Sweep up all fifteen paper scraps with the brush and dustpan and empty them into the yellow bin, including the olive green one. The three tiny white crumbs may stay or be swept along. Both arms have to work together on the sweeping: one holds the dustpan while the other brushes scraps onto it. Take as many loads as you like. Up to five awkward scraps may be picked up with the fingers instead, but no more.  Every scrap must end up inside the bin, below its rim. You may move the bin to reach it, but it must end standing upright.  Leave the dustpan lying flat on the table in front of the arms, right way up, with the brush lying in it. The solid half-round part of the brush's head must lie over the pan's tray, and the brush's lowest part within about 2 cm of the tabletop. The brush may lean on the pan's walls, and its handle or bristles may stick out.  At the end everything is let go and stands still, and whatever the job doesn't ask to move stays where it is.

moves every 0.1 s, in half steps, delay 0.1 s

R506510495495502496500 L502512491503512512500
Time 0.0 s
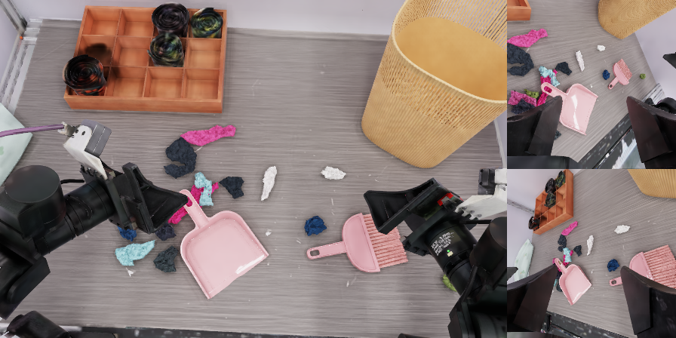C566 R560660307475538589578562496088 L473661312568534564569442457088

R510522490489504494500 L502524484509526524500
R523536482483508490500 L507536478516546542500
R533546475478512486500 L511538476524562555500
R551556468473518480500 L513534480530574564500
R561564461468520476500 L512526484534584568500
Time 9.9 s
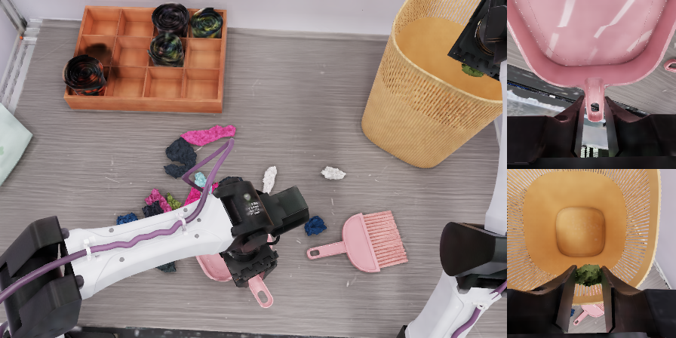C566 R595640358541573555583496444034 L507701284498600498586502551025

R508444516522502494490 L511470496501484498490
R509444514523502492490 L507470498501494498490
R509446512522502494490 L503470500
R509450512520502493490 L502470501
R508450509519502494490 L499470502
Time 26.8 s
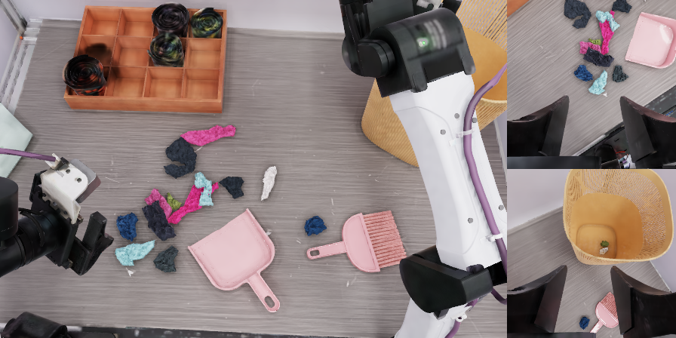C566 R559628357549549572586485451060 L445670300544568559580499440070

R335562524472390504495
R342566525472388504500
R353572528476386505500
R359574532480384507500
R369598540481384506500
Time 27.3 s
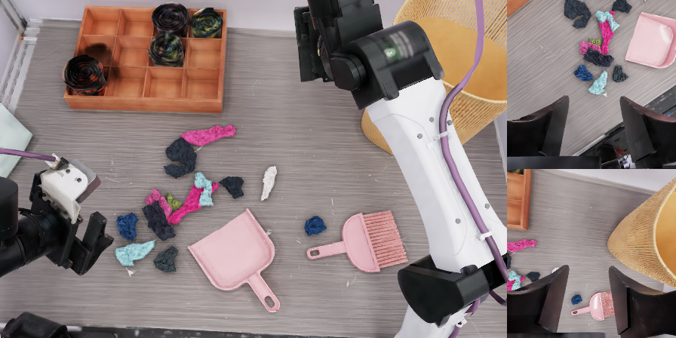C566 R535640358501566575598483513056 L445670300544568559580499440070

R376616543481384506500
R386634543482386507500
R391642536484386508500
R395646521488384513500
R397644511491384516500
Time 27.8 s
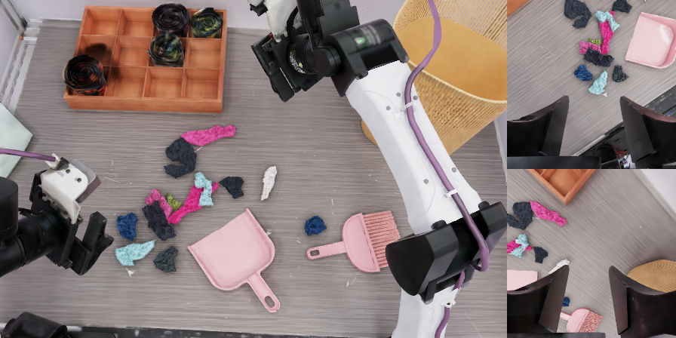C566 R519660363460576550571491570056 L445670300544568559580499440070

R402642505496386519500
R406642500498388523500
R409632505504402525500
R414622508509414529500
R425606504507440525500
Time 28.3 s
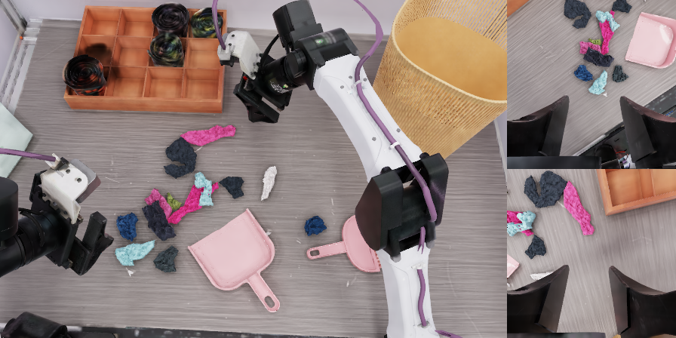C566 R505688365436576513520500598056 L445670300544568559580499440070

R430594503503460520500
R445570497499478514500
R452552494496486512500
R459528492497490510500
R464520491496490512500
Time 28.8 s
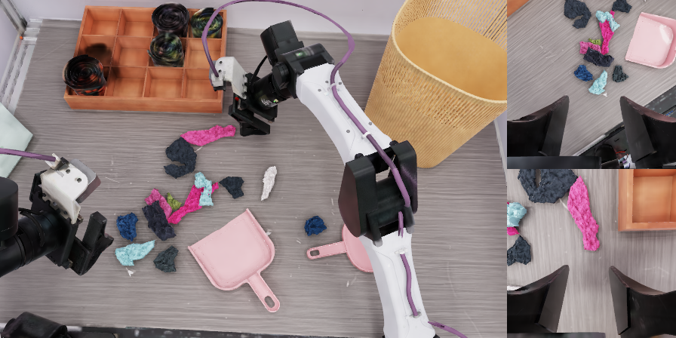C566 R500703366433574502503501600056 L445670300544568559580499440070

R470518493497492510500
R474518495497492510500
R472518494497492510500
R473518493494492511500
R476516492496494509500
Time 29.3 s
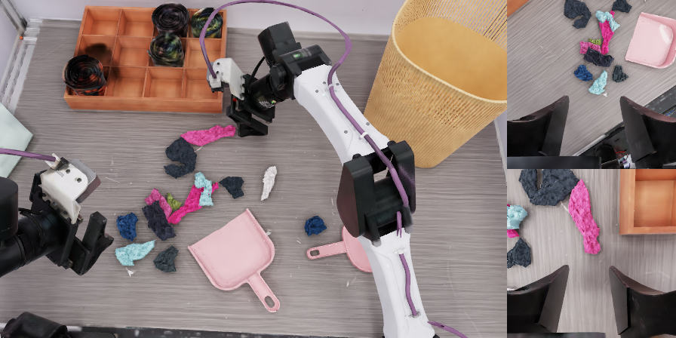C566 R498704366432573501502501600056 L445670300544568559580499440070

R482510494497494508500
R490498497501496506500
R494494501
R500496503
R504498501
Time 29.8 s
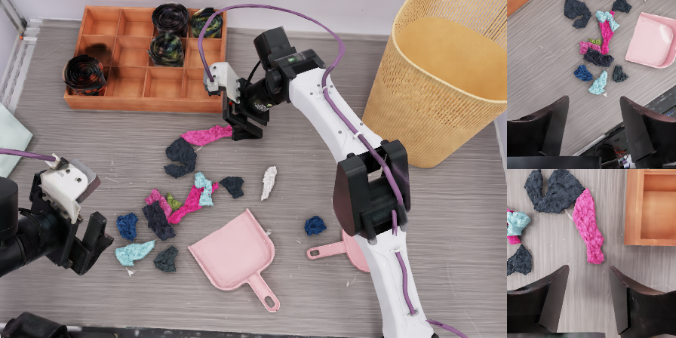C566 R495706365429570498499502600056 L445670300544568559580499440070

R504498501
R504498501
R504498501
hold
R504498501
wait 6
R495508506
R488518513503504500500
R481530516
R475546517
R472558511
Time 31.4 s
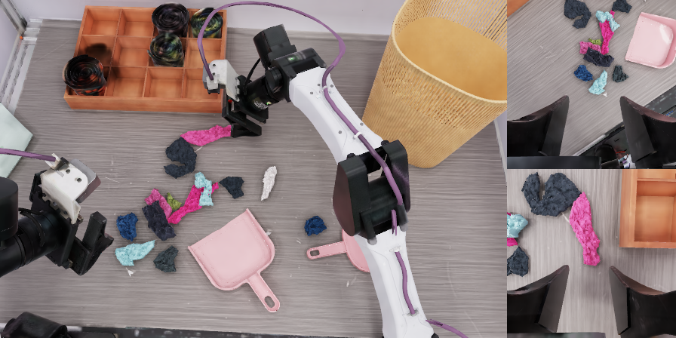C566 R494705367428569499499500600056 L445670300544568559580499440070

R470562507
R470554503
R472544504
R477540501498502499500
R484548495
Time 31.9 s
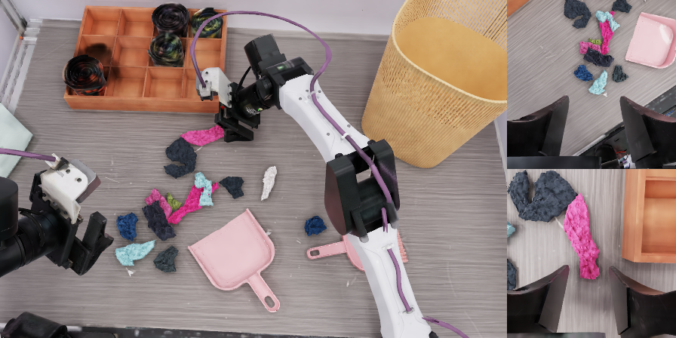C566 R490712367428569499498500600056 L445670300544568559580499440070

R489548492494502495500
R492542491494502495500
R493534492494502495500
R493532492494502495500
R495530494495504496460
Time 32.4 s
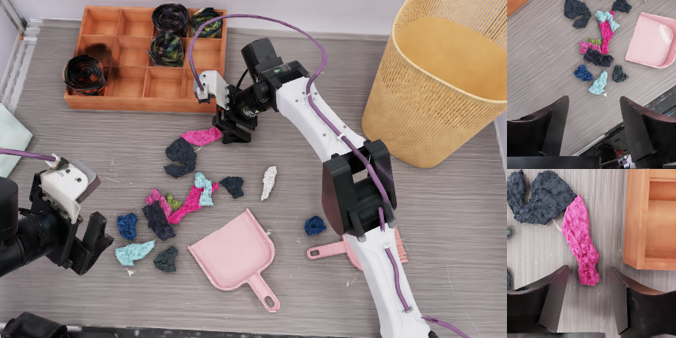C566 R489714367428569498498500600056 L445670300544568559580499440070

R495526494495504496460
R495520494495502496460
R498520493495502496475
R499520494495502496475
R501520496497500498475
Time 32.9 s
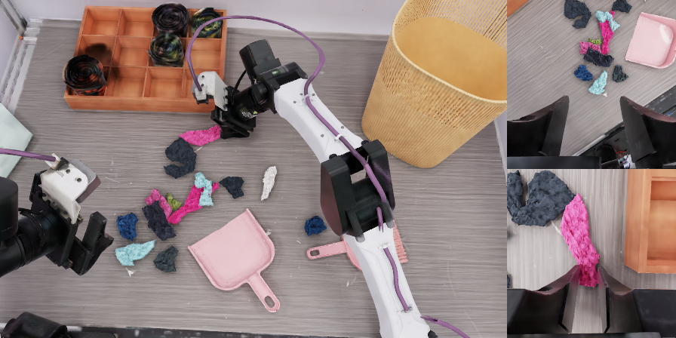C566 R489715367428569499499501600026 L445670300544568559580499440070

R502518494
R502518494
R502518494
R505518494
R505518494
R505518494
R503518492
R505518494
R513504480489498494490
R523490465483498492490
R541444451479498495490
R558398438477500498490
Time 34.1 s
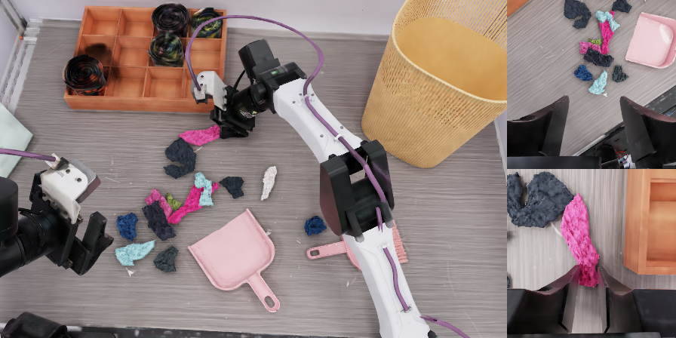C566 R488715367428570499499501600026 L445670300544568559580499440070

R580350430476506502490
R592304429481510509490
R596260461499518519490
R591234485513524527490
R586238494520528530490
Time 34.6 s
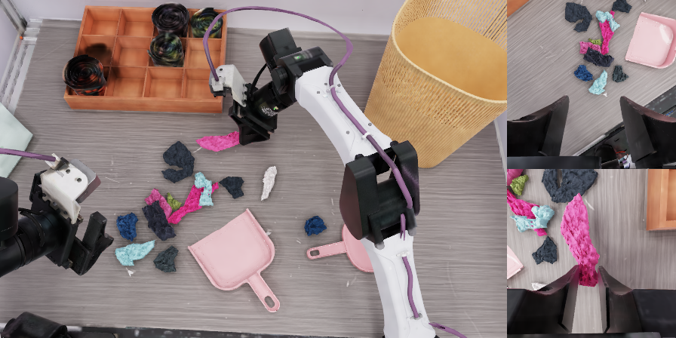C566 R501699358431572494506514599026 L445670300544568559580499440070

R582256494519528531490
R586274489519526531490
R590280487519526534490
R599274484524526538490
R607260477529526541490
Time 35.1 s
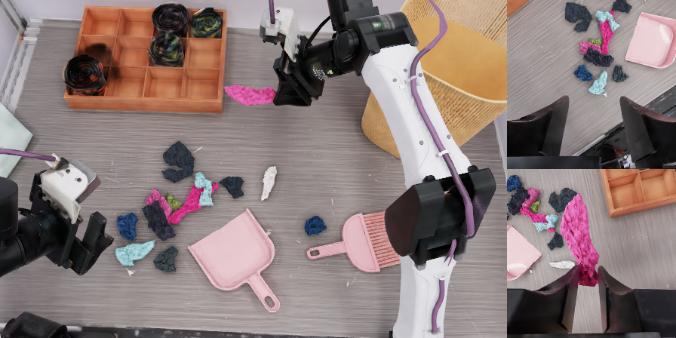C566 R518666361423563515524507597026 L445670300544568559580499440070

R619258474535524543490
R627266473537524545490
R640292472538522543490
R648316475537520540490
R659354484539516534490
